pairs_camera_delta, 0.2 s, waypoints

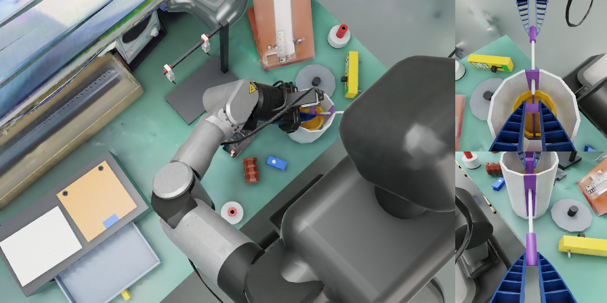R 411 -112 1145, -75 18 64, -7 -98 20, 15. L 217 -104 1116, 76 6 64, 9 98 -19, 17. Camera 1202, 0 -19 -98

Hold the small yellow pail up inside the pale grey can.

R: position x=-14 y=-1 z=-1 rotation rx=+0.4 ry=-0.5 rz=-0.4 grip=-15 | L: position x=+0 y=+0 z=+0 grip=-17
